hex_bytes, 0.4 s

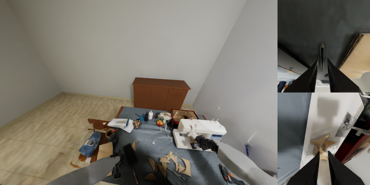R 551 777 356, 6 87 50, -26 -47 85, 24. L -160 864 238, -5 97 26, -98 0 -20, 26. Base. Camera 882, 1 55 83, 100 -1 0

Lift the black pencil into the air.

800800800800800800BA380C7F5844800800800B49800800800
